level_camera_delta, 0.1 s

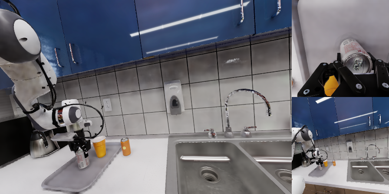R -443 356 620, 0 100 0, -97 0 23, 58. Camera 431, -1 9 100, 99 15 0

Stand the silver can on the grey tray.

R500500500500500500467
